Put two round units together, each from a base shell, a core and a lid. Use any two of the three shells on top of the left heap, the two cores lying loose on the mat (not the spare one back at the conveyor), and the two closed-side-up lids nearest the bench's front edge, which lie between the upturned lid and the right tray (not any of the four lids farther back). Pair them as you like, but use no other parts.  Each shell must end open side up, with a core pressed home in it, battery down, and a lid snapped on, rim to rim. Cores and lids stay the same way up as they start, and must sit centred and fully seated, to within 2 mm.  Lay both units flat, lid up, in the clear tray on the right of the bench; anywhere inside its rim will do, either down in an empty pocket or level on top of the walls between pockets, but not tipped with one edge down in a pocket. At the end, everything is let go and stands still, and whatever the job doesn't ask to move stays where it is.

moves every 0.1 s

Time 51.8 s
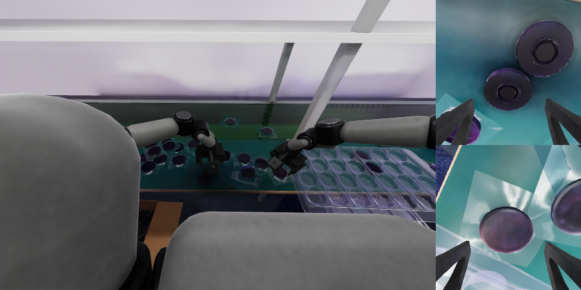C545 R569623331500600501444499583074e610521269 L494625334499600499401499486070e427548283

hold
L501495504
L501496503
L500497502
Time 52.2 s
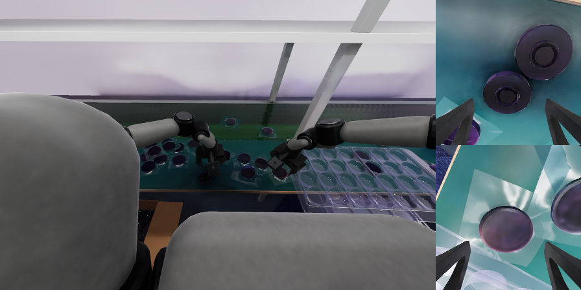C545 R569623332500600501444499583074e610521269 L494625334499600499401499486070e427548283

L500498501
hold
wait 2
R500505499 L501504501
R500512498 L501508503
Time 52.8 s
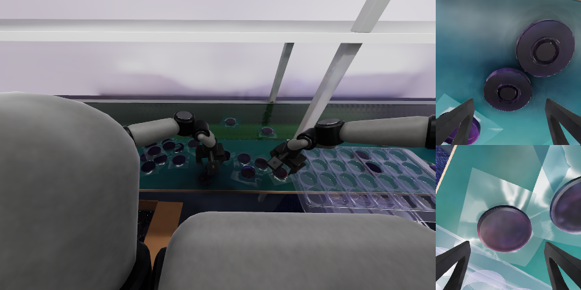C545 R570624332500600502444498583074e610521269 L494625335499600500401499485070e427548283

R500515496 L502511502
R499514495 L502510499
R500508498 L501509497
R500506499 L501507497
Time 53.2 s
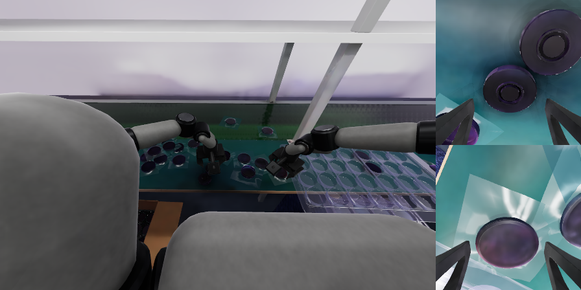C545 R569628331500600502444499583074e610524270 L494627337499600501401499485070e428549284

R501504500 L501505497
R500503499 L501504497
L500503497
L500503496
L501503496
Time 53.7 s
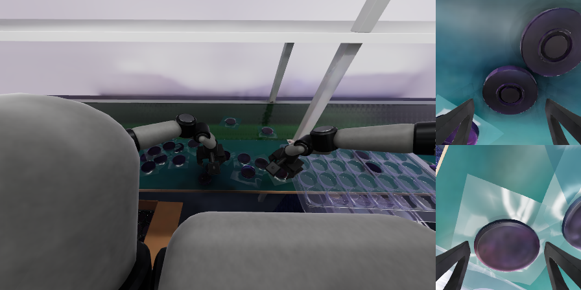C545 R569629331500600502444499583074e609524271 L494628337499600501401499485070e428550284

L501502497
L501501498
hold
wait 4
L500501498
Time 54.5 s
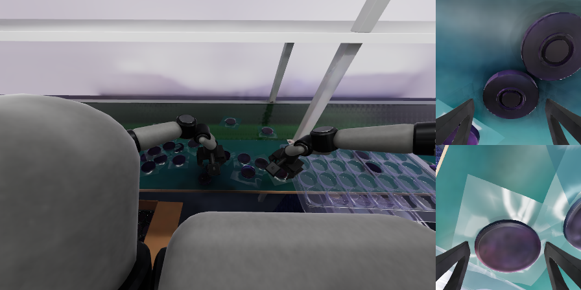C545 R569630331500600501444499583074e609525271 L494629336499600500401499486070e429550284

L500502497
L500501498
hold
hold
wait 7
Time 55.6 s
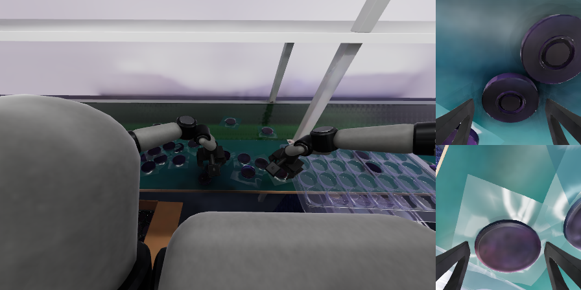C545 R570630331500600501444499583074e609525271 L494630336499600500401499486070e429551284

R500499500500501500480 L501499500501500500475
R500499500500501500480 L500499500501500500475
R500499500500500501490 L501498499500500500488
R500499500500500501493 L500499499500500500493
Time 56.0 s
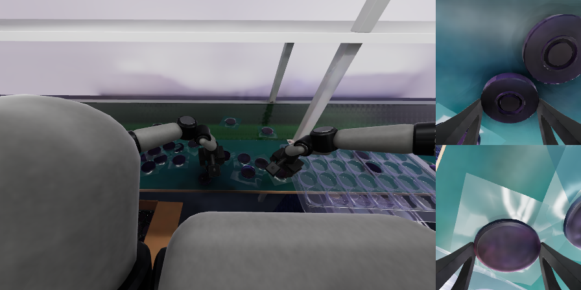C545 R570630331500600502445498583062e610524271 L495630336499600501401499486054e428551284

R500499500500500500493 L499499500500500501493
R499499500500500500493 L499499500500500500493
R500489500 L500489500
R500480500 L499480500
R501470500 L502467504500491501490
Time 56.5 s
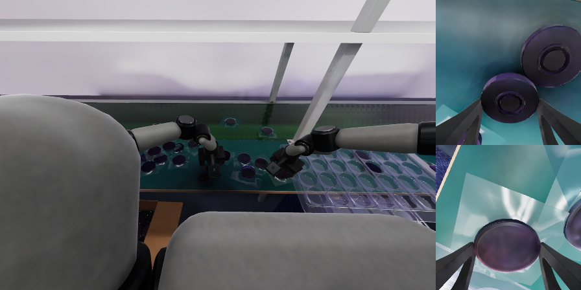C545 R569627330499600500445499583062e610523269 L495626334500600499401499483054e428549283

R503461503 L503458510501483501490
R503467503 L512464520502482501490
R502474504 L518474530502481501490
R501486501 L528485536502480500490e526496525
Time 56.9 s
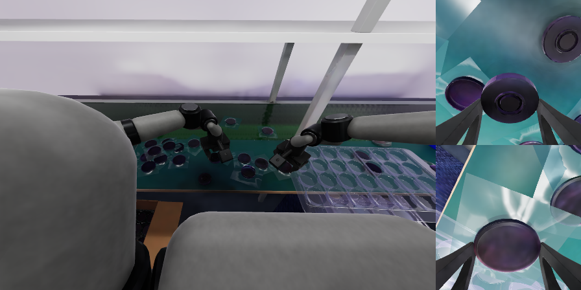C545 R570617330500600501445499584062e611518266 L500616342498600499410498456054e430546286

R500492501 L534492538501479499490e533497528
R500495502 L527502531501484499490
R500495502 L522509521501490499490
R500495502 L511513511501495500490
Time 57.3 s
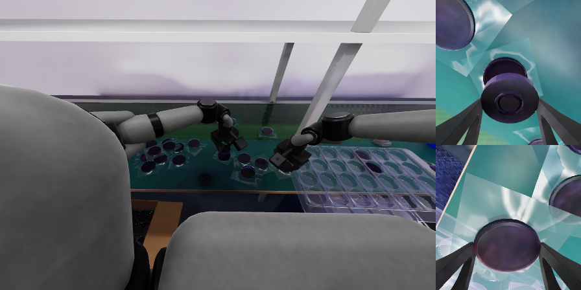C545 R570616330500600501445499584062e611517265 L509617353498600500421499439054e440547294

R500497501 L503515504e508498505
L502510500e504495503
hold
L503491507
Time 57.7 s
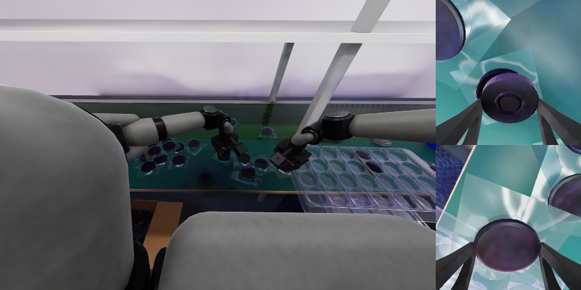C545 R570616330500600501445499584062e611517265 L509623352497600499421497439054e442548294

L502492506
L501493505
L501495504
L501497502
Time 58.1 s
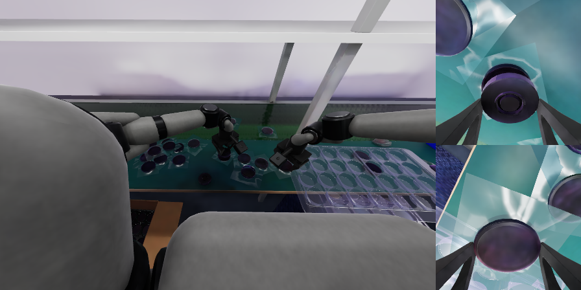C545 R570616330500600501445499584062e611517265 L509622353498600500421498438054e442548295

hold
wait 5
L499505503
L497511507
L499513505
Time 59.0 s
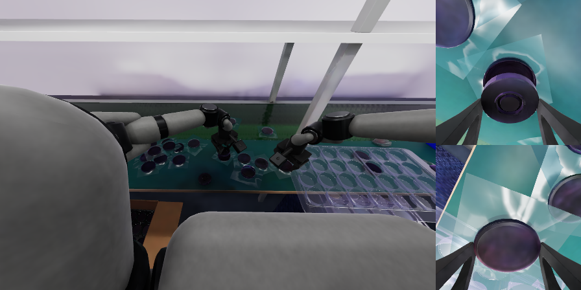C545 R570616330500600501445499584062e611517265 L508623356498600501422499437054e443548295

L501512501
L502509497
L501505497e502497501
L501503497e501496501
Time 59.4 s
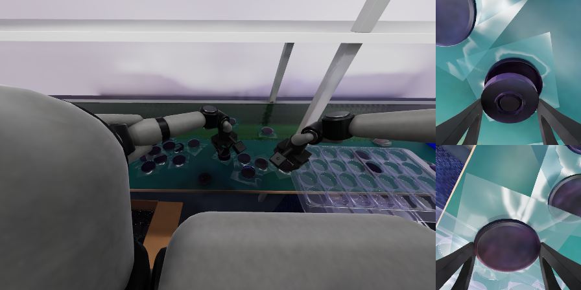C545 R570616330500600501445499584062e611517265 L509626356498600501422499437054e444549295

L500503496
L502500498
L502500497
L501501497
L500501498
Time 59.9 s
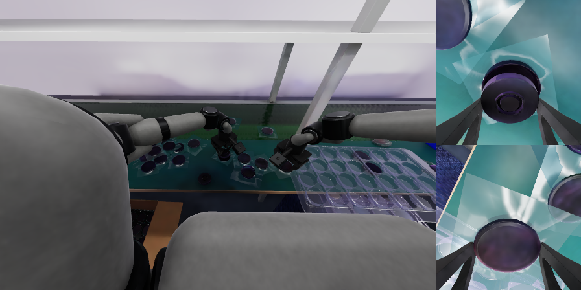C545 R570616330500600501445499584062e611517265 L509626356498600500422499438054e444549296

hold
hold
hold
L500503498
L500506497
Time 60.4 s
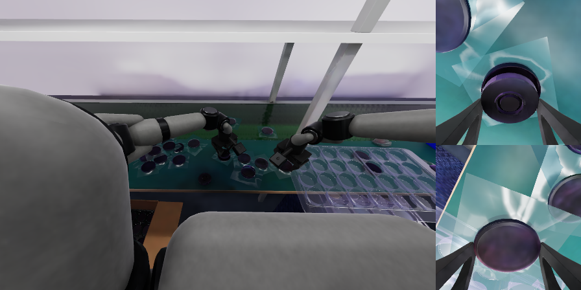C545 R570616330500600501445499584062e611517265 L509627355498600501422499438054e444549295

L500509498
L499508499
L499507500
L499508498
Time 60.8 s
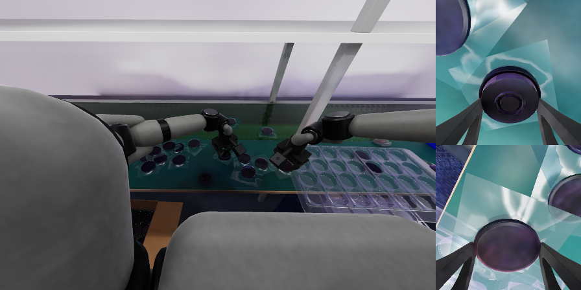C545 R570616330500600501445499584062e611517265 L509628355499600501421500438054e444550296

L499506498
L499505498
L499505498
L499505498
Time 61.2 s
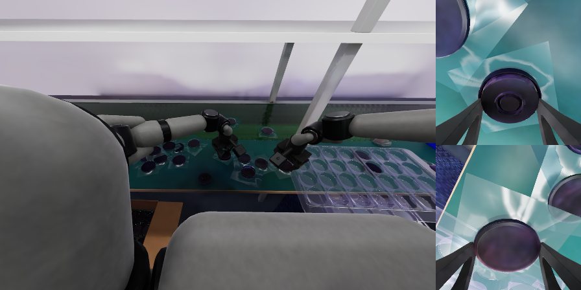C545 R570616330500600501445499584062e611517265 L509629355499600501421500438054e445550296

L499497499
L499490499
L499487500
L500485500
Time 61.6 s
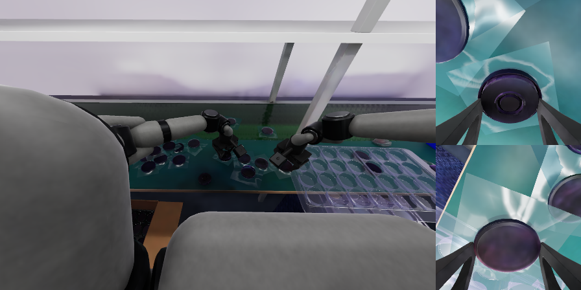C545 R570616330500600501445499584062e611517265 L510628354499600500421499439054e444550295

L499488502e499488501
L498490504e500489501
L499493504
L498495504
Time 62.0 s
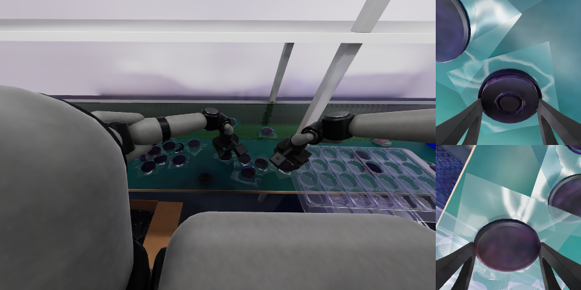C545 R570616330500600501445499584062e611517265 L510627354498600500421499439054e444548296

L499495503
L499495503
L499495502
L499496502
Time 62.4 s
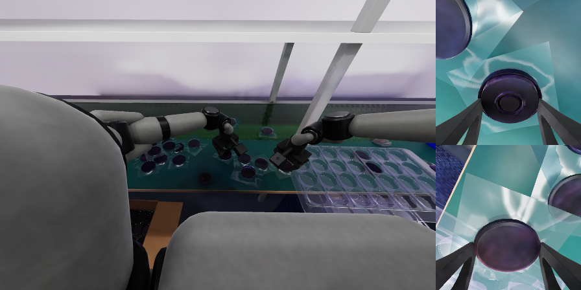C545 R570616330500600501445499584062e611517265 L510626354498600500421499439054e444548296

L499498501
L500498500
L500498501
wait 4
L501504499
L501508499
